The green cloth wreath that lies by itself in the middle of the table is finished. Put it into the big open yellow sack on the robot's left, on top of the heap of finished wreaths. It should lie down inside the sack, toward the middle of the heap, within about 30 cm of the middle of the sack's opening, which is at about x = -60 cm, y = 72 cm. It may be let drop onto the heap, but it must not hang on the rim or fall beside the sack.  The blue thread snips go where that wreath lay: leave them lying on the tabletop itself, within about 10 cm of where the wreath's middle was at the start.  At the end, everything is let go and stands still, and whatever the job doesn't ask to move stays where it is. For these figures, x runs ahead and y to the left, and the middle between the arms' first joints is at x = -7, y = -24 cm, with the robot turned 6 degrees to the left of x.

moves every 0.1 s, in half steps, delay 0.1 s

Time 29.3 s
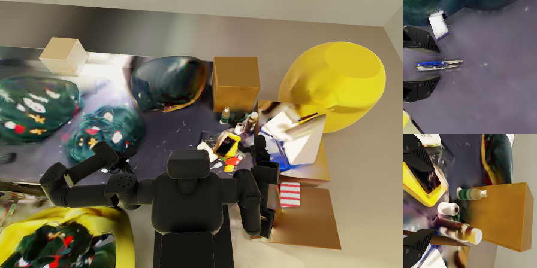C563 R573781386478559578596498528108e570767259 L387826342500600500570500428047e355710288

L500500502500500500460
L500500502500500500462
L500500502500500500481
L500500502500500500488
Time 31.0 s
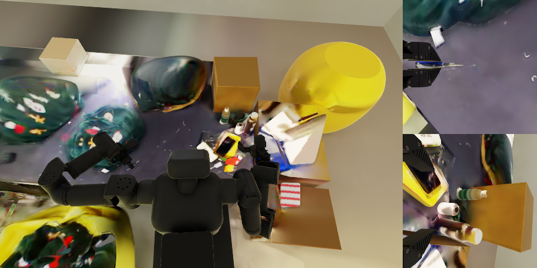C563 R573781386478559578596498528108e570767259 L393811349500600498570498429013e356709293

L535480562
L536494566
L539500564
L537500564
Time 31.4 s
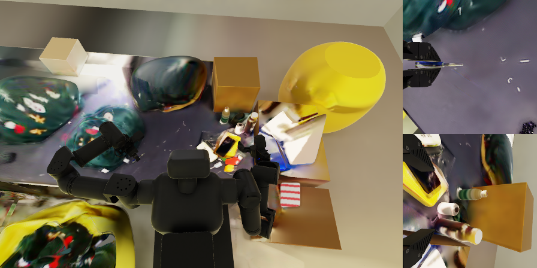C563 R573781386478559578596498528108e570767259 L401808360500600499570499429013e359712307

L538500566
L539500564
L541500564
L541500564
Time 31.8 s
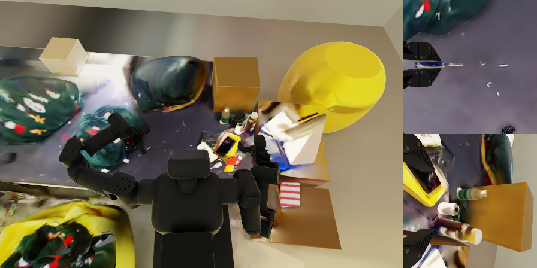C563 R573781386478559578596498528108e570767259 L409809373500600499570499429013e365715320

L539500564
L539500562
L539500564e543484558
L539500564e547478557
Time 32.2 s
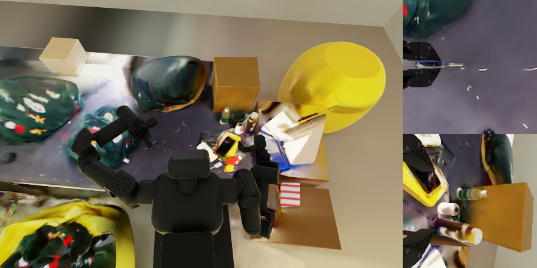C563 R573781386478559578596498528108e570767259 L417810385501600499570499429013e373716332

L533502564
L537504562
L539502560
L537502562e558482545
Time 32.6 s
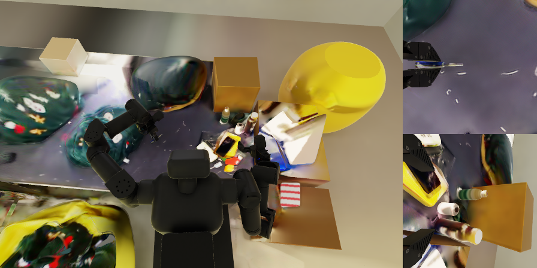C563 R573781386478559578596498528108e570767259 L426811397500600499570499429013e384714343

L537502564e564478546
L533500562
L531514560
L531526554
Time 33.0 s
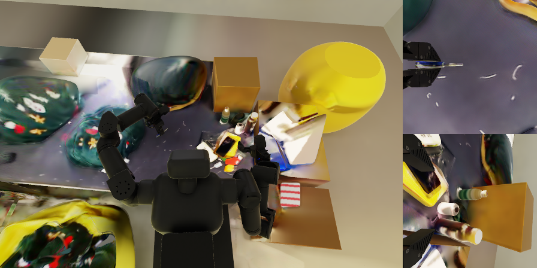C563 R573781386478559578596498528108e570767259 L434812409501600499570499429013e397712352

L522528539
L513532525
L505536516
L506536508
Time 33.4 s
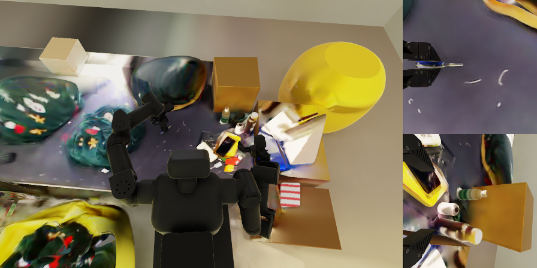C563 R573781386478559578596498528108e570767259 L439817417500600500570499429013e407715356

L502520506
L502514504
L502516506
L504518504
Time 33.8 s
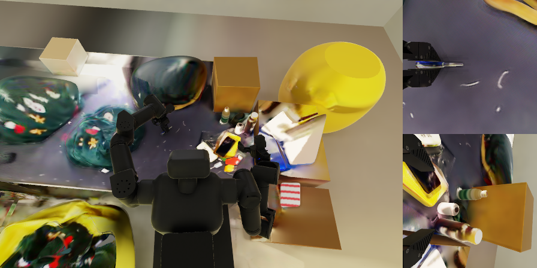C563 R573781386478559578596498528108e570767259 L439822418500600499570499429013e410717357

L502516504
L500512504
L502512502
L502514504
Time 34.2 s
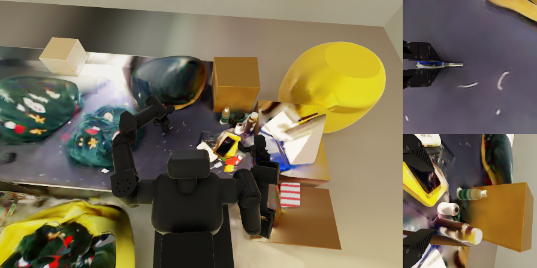C563 R573781386478559578596498528108e570767259 L440825418500600499570499429013e413719357

L502512504
L500506502
hold
hold
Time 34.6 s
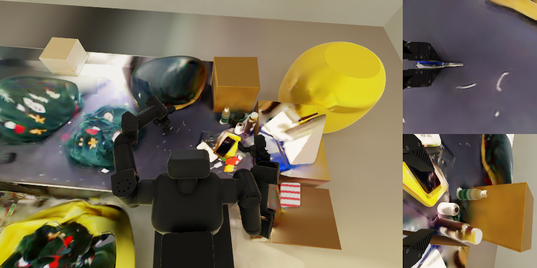C563 R573781386478559578596498528108e570767259 L440826419500600499570499429013e414720357

hold
hold
L500502500500500500531
L500502500500500500531
L500502498500500500526
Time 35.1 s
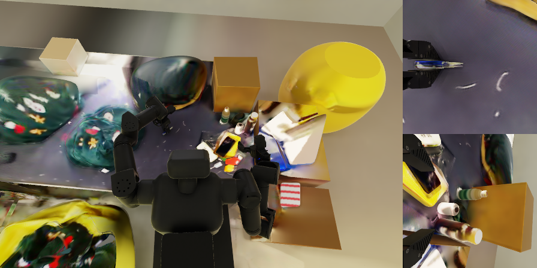C563 R573781386478559578596498528108e570767259 L440826419500600499570499429025e414720357

L498500500502500500510
L500498500
hold
hold
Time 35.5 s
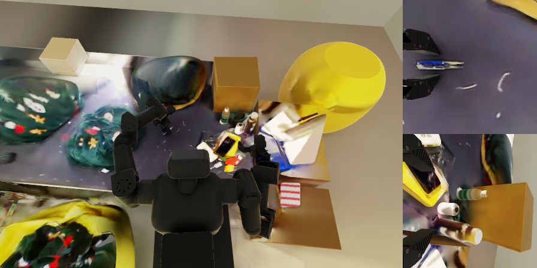C563 R573781386478559578596498528108e570767259 L440827419500600500570500429042e413720357

hold
L498478498
L494456496
L492428498
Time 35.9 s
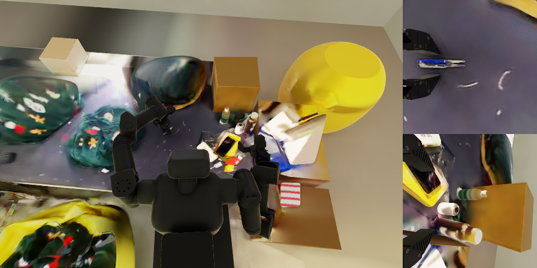C563 R573781386478559578596498528108e570767259 L440824418500600499570499429042e412719357

L492414494
L492400494
L492394492
L496434498
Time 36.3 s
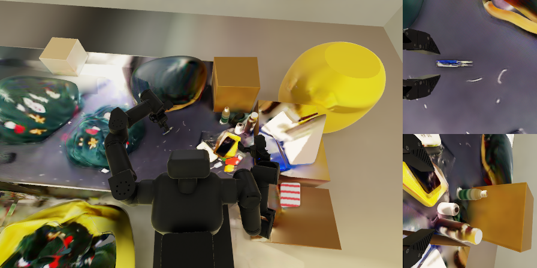C563 R573781386478559578596498528108e570767259 L438805415500600499571499429042e404710356

L498478504
hold
hold
hold
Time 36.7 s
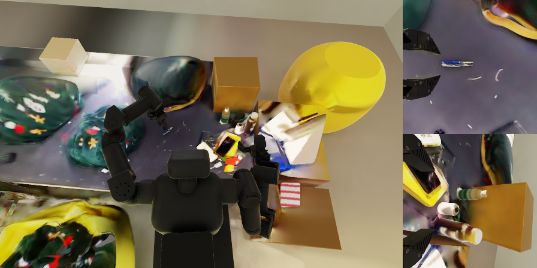C563 R573781386478559578596498528108e570767259 L438801416501600500570500429042e402706355

hold
hold
hold
hold
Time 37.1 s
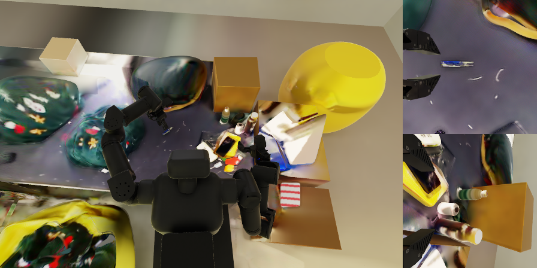C563 R573781386478559578596498528108e570767259 L437802416500600500570500429042e402706355

hold
hold
hold
hold
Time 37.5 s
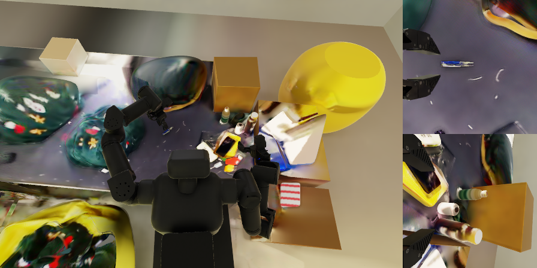C563 R573781386478559578596498528108e570767259 L437802416500600500570500429042e402706355

hold
hold
hold
hold
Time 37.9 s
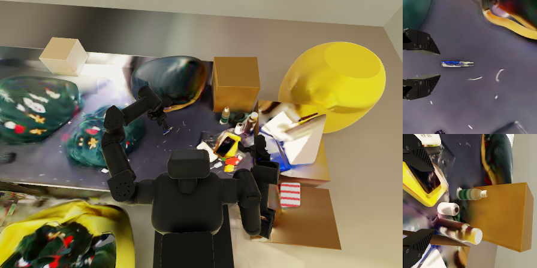C563 R573781386478559578596498528108e570767259 L437802416500600500570500429042e402706355

done
